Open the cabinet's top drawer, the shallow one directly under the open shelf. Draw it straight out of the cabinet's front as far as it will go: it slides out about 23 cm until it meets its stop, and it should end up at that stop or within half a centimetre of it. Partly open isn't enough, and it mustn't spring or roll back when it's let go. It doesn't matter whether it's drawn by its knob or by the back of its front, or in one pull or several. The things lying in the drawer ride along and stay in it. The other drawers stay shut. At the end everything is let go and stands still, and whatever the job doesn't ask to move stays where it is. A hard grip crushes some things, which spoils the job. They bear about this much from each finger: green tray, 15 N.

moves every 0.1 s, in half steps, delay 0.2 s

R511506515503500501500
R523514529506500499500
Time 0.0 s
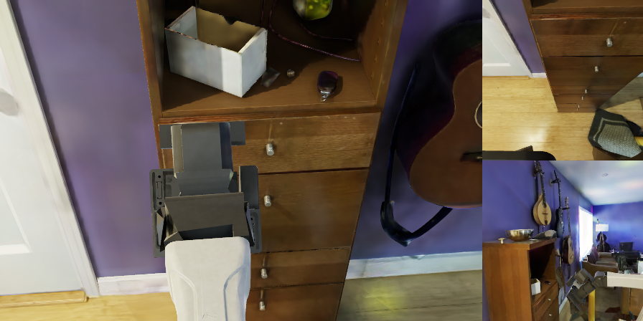C544 R493649369493571570600502508073

R543528557513500498500
R560548580513498500500
R572576605513496500500
R576592621513494500500
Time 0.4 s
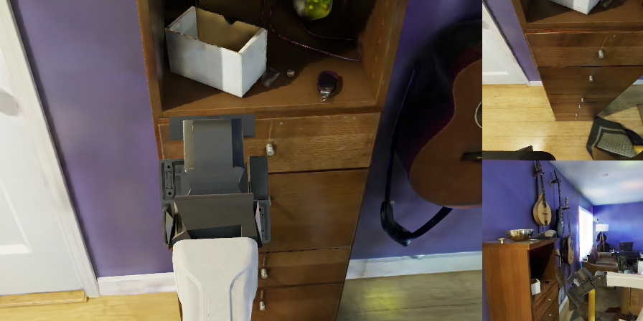C544 R498646376495564577600501505073

R565588635518492500500
R558572645525490501500
R541554647529490500469
R530534647529492500469
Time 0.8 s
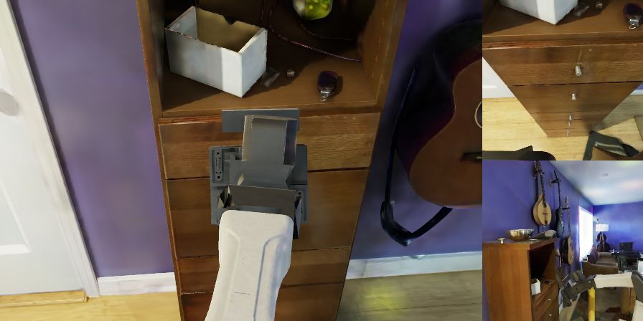C544 R511659395496559581600501504073

R518508635529492500481
R512494623527494500500
R506498590518496500500
R501512568507498501500
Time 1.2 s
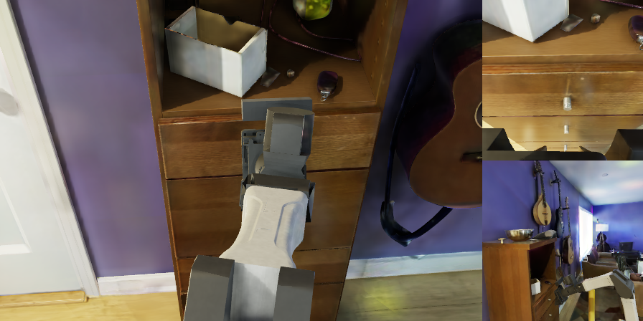C544 R515663415494548587600500507044

R496528542
R496536529495498503500
R496542515491498504500
R495542509491498504500
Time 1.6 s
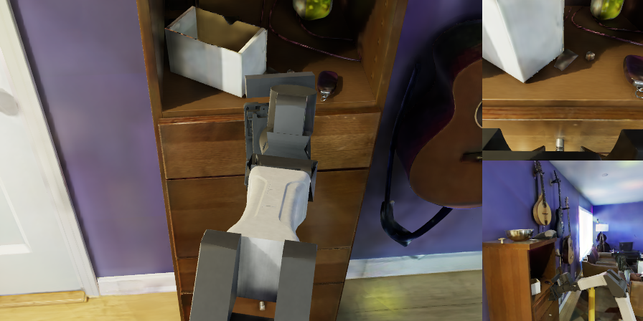C544 R516659424494542590600499507042

R495542504491498504500
R494544501490498503500
R494544501490498503500
R494544501490498503500
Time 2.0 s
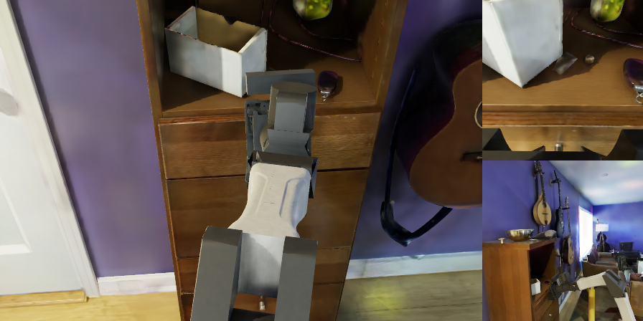C544 R517659425494542591600499507042

R494540501491498504500
R494528501493498503500
R495514498
R495502498
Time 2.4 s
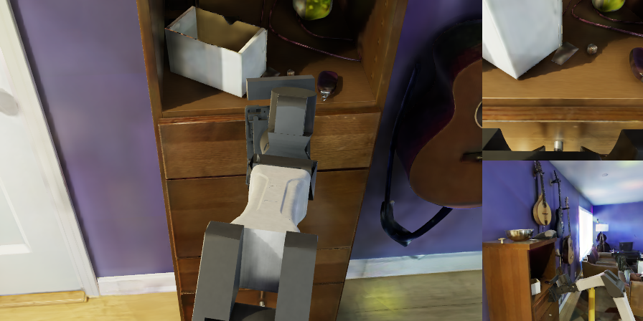C544 R516663425494545589600500507042

R496500497
hold
hold
R499500498500500500460
R499500498500500500460
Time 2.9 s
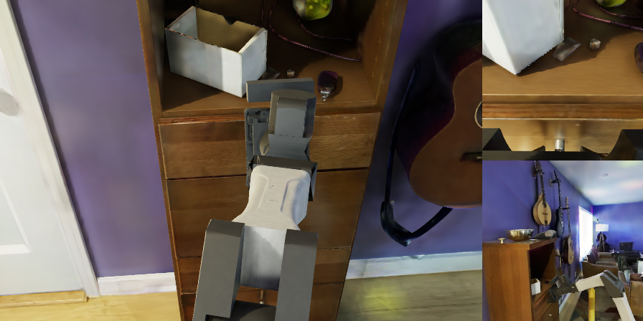C544 R516664425493545589600500508042

R499500498500502500471
R504500498499502498490
R506500499499504498491
R504500498499502498491
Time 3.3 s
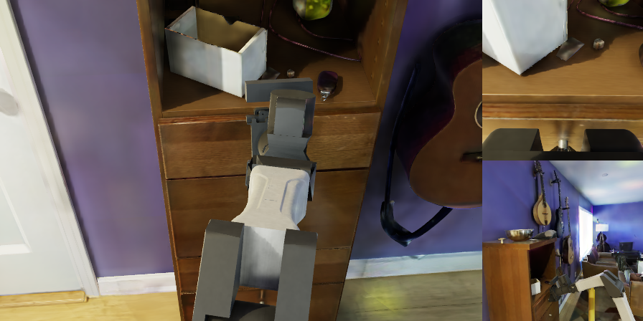C544 R515664425491545589600501509009

R505500487
R504500476
R505502446
R505502418
R507504379
R505504358
R505504347
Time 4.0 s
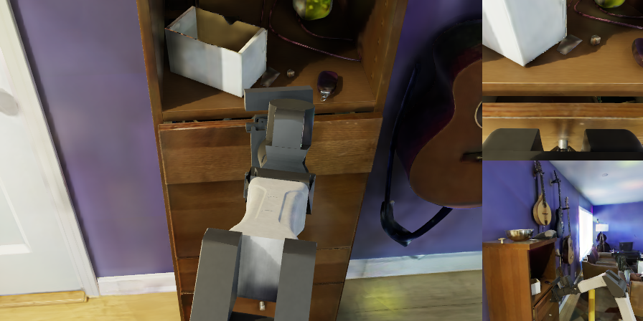C544 R516664418494544590600500507009

R505504344
R505504349
R504504352
R504504365
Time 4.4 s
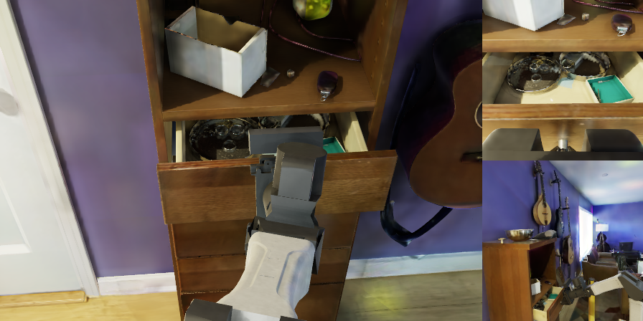C544 R517664395495545589600500506009

R503504377
R501504400
R501504418
R499502438
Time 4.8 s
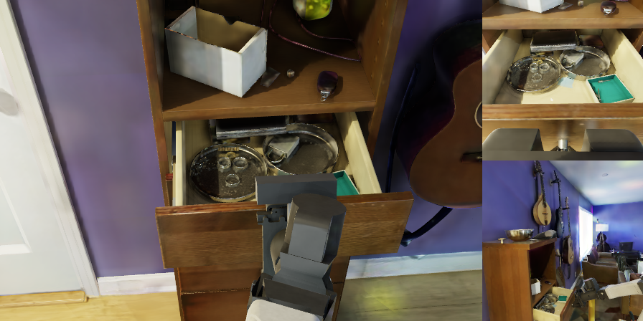C544 R518664378494545589600500506009

R498504450
R497502461
R497502466
R497502475
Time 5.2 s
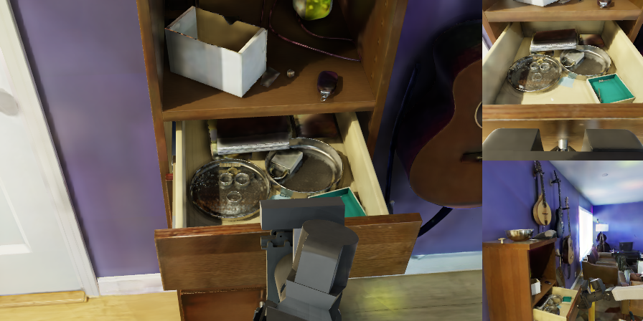C544 R519664370494546589600501506009

R497502479
R497502484
R497502484
R497502484
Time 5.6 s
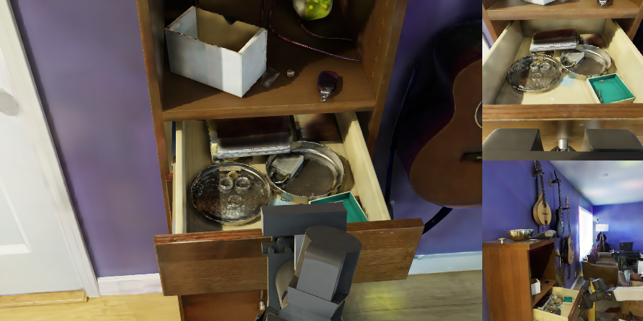C544 R519664368494546589600501507009

R497502484
R496502487
R497502488
R497502488
R496502487
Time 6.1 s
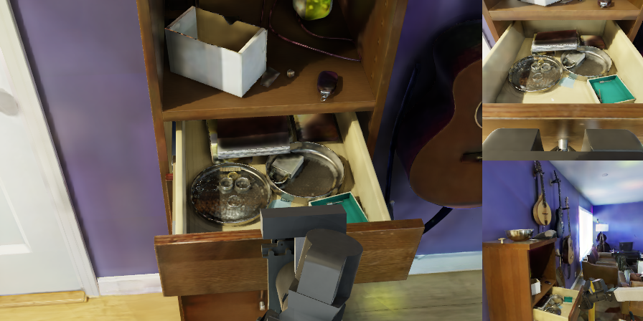C544 R519664368493545589600501507009

R496502487
R496502487
R496502487
R496502487
R496502487
R496502487
R496502487498500501540
R496502487498500501540
R498500477498498501540
R500502473498498501538
R503504459495500503520
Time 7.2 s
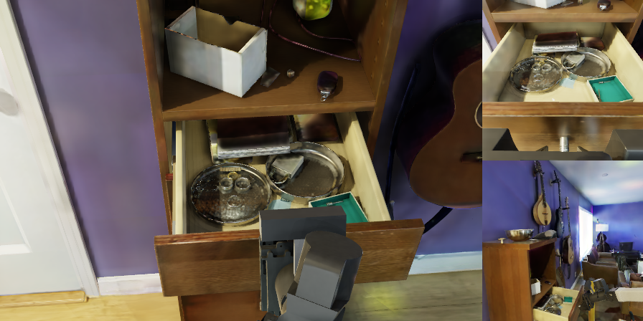C544 R519663367493544590600500508045

R499498447495498503511
R499496447
R496500451495496503500
R492510470493496503500
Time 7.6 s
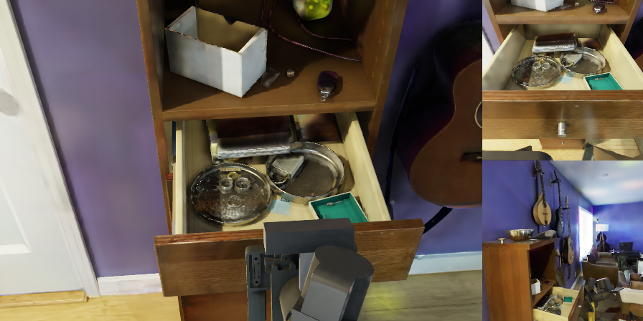C544 R520660360494543590600500506074

R490514485493496503500
R494514496495496503500
R497512499
R498510501
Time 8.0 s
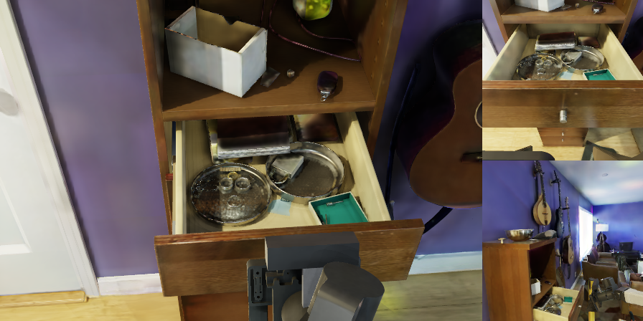C544 R520659355493543590600500507074

R501510502
R501508502
R501506502
R501506502
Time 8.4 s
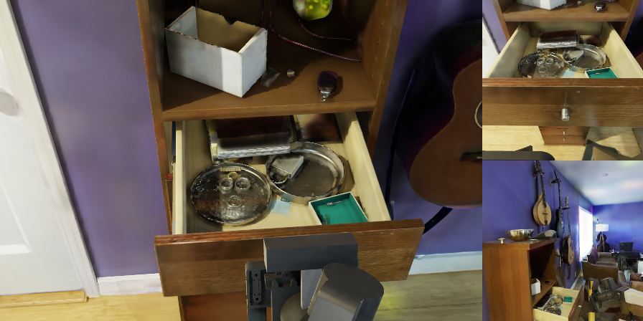C544 R519660355492544590600501508074

R501506502
R501506502
hold
hold
hold
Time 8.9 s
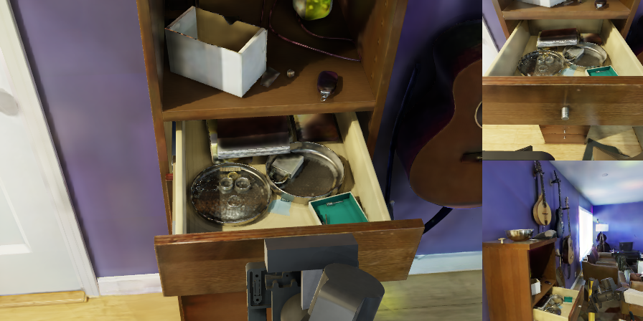C544 R519661355492545589600501508074

hold
hold
hold
hold
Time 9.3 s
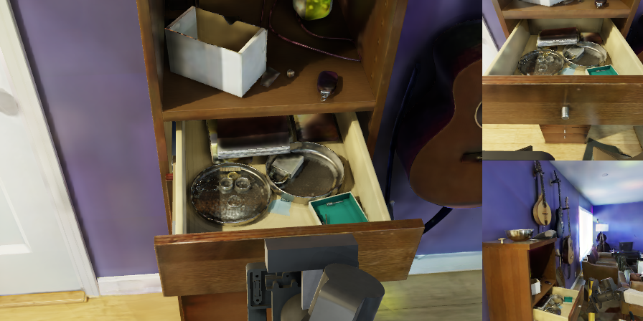C544 R519661355492545589600501508074

hold
R503498501
R503498501
hold
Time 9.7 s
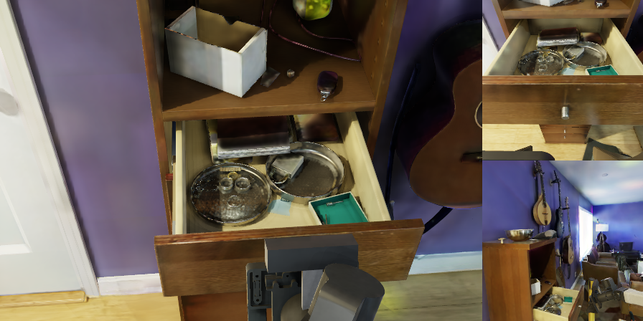C544 R519661355492545589600501508074

hold
hold
hold
hold
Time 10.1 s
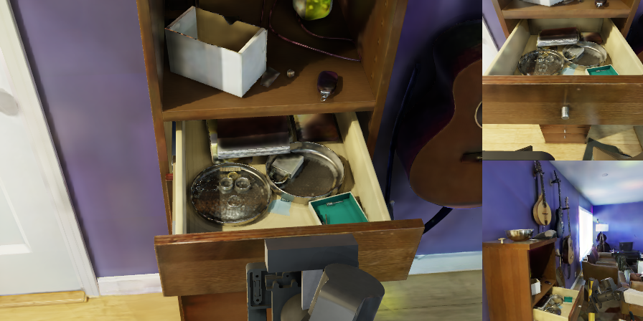C544 R519661355492545589600501508074

done
